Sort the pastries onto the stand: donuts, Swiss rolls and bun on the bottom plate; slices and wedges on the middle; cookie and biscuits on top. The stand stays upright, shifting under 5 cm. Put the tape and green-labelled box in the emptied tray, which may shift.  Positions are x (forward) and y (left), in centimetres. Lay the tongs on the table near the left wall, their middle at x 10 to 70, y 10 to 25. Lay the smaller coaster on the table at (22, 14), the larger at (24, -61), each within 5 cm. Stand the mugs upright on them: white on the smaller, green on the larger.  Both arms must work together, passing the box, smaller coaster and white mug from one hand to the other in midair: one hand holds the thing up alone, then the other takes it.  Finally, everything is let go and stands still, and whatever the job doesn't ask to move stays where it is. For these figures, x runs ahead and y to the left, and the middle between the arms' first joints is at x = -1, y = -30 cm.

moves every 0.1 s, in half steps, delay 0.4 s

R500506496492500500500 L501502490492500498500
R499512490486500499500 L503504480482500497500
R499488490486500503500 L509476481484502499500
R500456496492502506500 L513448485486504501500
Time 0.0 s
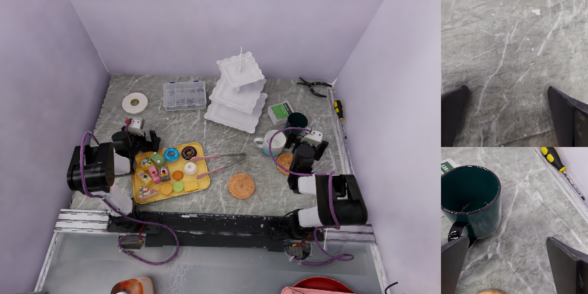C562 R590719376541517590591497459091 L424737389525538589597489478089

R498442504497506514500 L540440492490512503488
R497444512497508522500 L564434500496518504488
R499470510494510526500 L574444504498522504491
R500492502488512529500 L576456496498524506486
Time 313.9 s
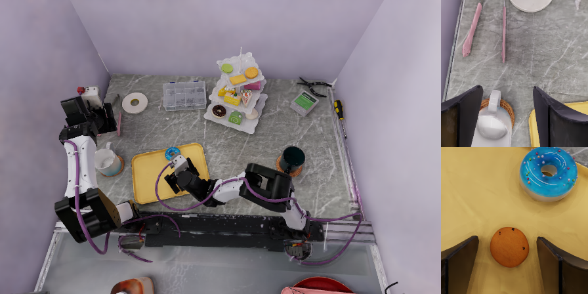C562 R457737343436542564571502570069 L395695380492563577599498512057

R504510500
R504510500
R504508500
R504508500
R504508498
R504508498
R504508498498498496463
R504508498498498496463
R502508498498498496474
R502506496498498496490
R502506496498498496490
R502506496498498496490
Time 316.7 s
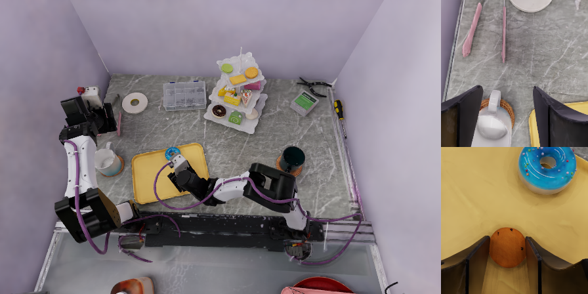C562 R459737342438549562571499571043 L395695380492563577599498512057

R480460507505502514490
R482466509505502514490
R488478507505502510490
R494488506502502508490
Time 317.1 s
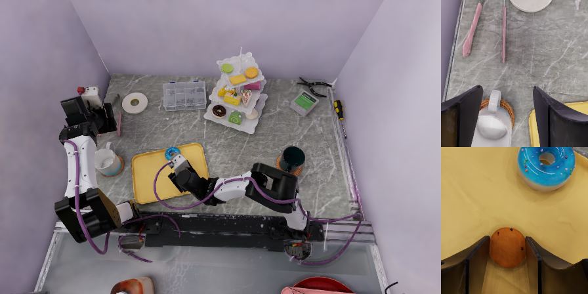C562 R460736342439549562571499571043 L395695380492563577599498512057

R496494504
hold
hold
R502504500
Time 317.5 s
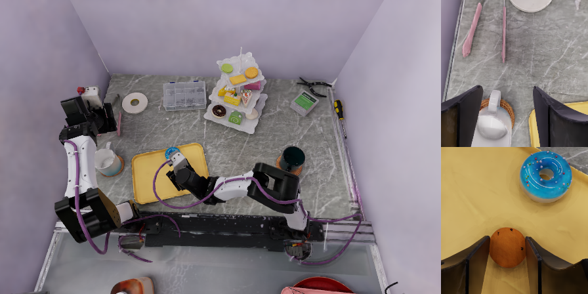C562 R457732343437545563571501571043 L395695380492563577599498512057

R504506500
R504506500
R504506500
R504506500
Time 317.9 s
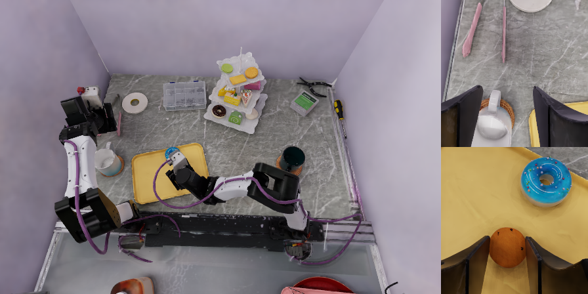C562 R457731343436544563571502571043 L395695380492563577599498512057

R504506498
R504506498
R506502502496492496490
R510498505492486496490
R529480524490480499490
R549462545488478501490
R563456552490480499490
R569464546492480496490
R564482530494478492490
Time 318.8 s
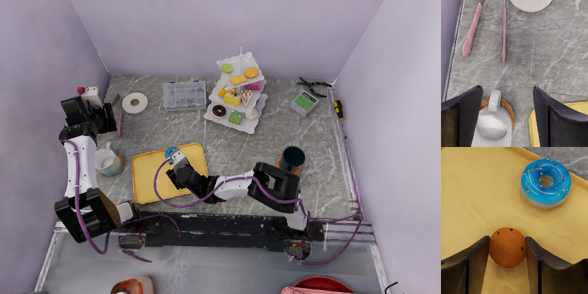C562 R457730345434545561569505572043 L395695380492563577599498512057

R548508505493478488490
R545510507491480486490
R547504515491480486490
R554492527491480486490
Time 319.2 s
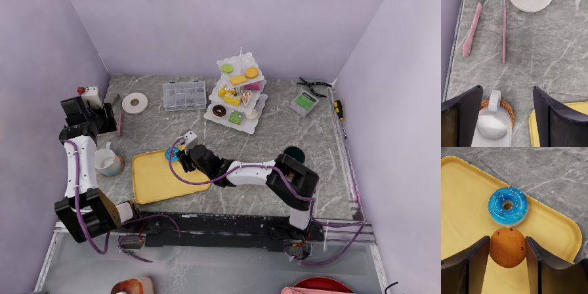C562 R467717358431541560568510572043 L395695380492563577599498512057

R563464552493482490490
R562440567494478496490
R562418571496476500490
R568412566496474502490
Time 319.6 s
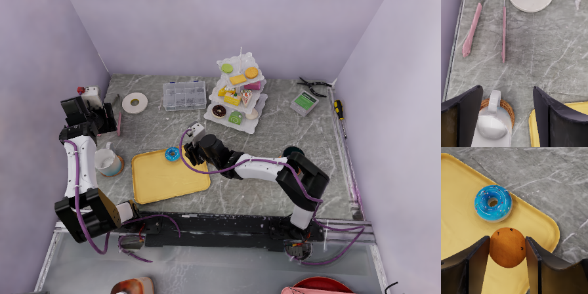C562 R474716363430545555566510575043 L395695380492563577599498512057

R575416548496472502490
R578420536494472502490
R583420523494472502490
R585416515496472504490
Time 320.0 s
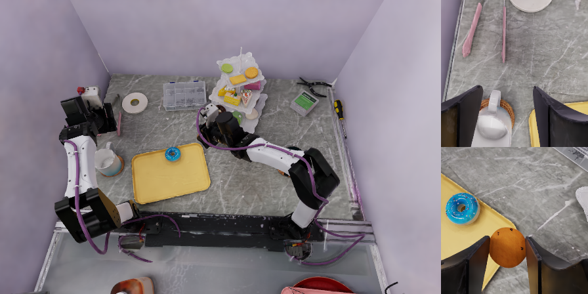C562 R486705379429544555565512575043 L395695380492563577599498512057

R590412505496472506490
R592410495498472508490
R588406493503472510490
R584404493509472512490
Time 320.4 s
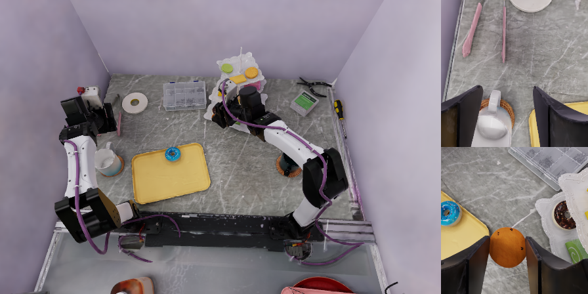C562 R501691390426542552562514577043 L395695380492563577599498512057

R569406512517470513490
R556410531525468513490
R533432548525468513490
R518468561519470511490
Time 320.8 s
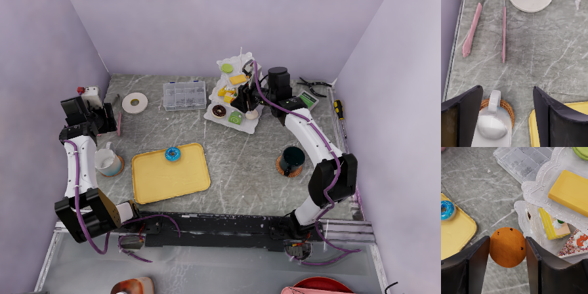C562 R519675396422536551559514580043 L395695380492563577599498512057

R508498568511472509490
R503512550504476508490
R509504556507480510490
R515500559509482512490
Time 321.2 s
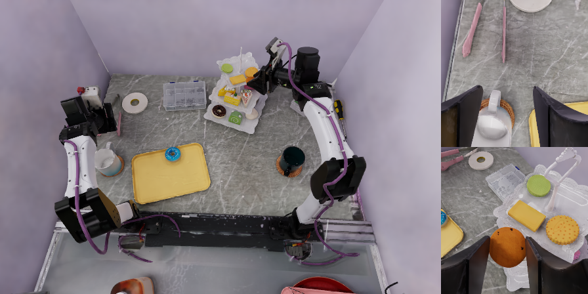C562 R529658404417523551553503585043 L395695380492563577599498512057

R522496575511482515490
R517508559505484512490
R511526559497488512490
R505534560495488510490
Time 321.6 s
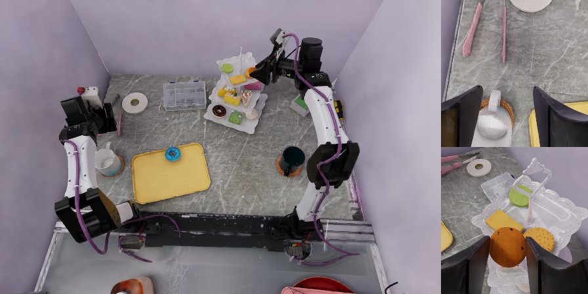C562 R531657414414518547548501588043 L395695380492563577599498512057

R503528554497490510490
R489536553494490506490
R480540543492492504490
R476530533494492504490
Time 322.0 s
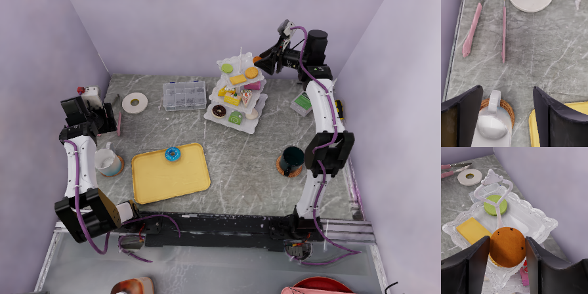C562 R535657425412511547547499588043 L395695380492563577599498512057

R473536526494492502490
R467540520494492502490
R463538518496490500490
R465544514494492500490
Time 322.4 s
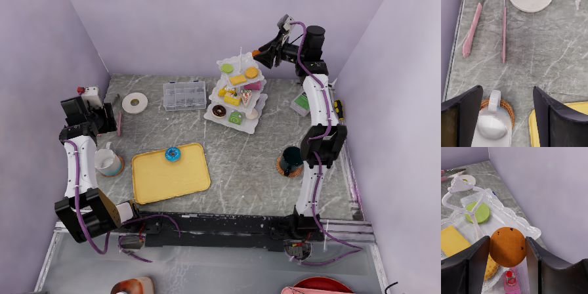C562 R535658433412508547547499588043 L395695380492563577599498512057

R471546512494492500490
R476550507492494500490
R478552507492494500490
R480562505488494501490
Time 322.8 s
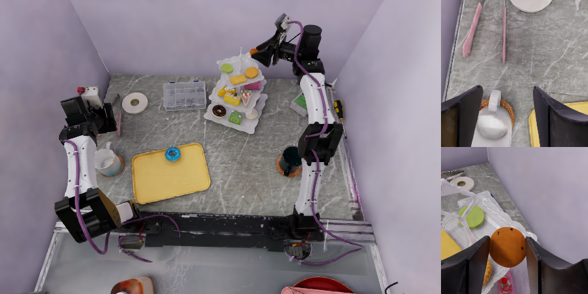C562 R532659436411507546546498589043 L395695380492563577599498512057

R478570503484492501490
R480564501484492499490
R482554501486494499490
R482552501486494499490
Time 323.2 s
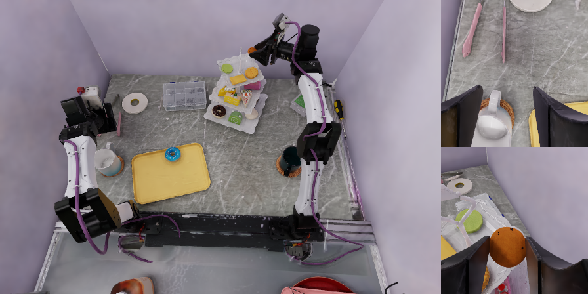C562 R531660437411506546546496589043 L395695380492563577599498512057

R482552501486494499490
R482552499486492499515
R482552499486492499515
R484550499486494501513
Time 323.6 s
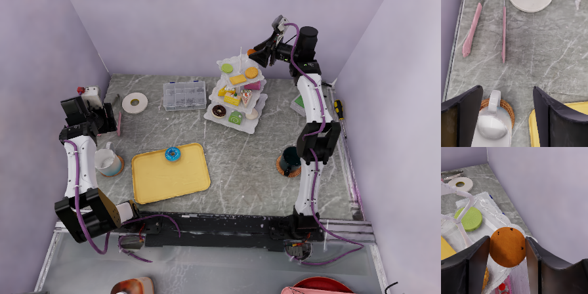C562 R531661437411506546546497589043 L395695380492563577599498512057

R488540499488494501500
R494526496492496500500
R500510496
R502500496
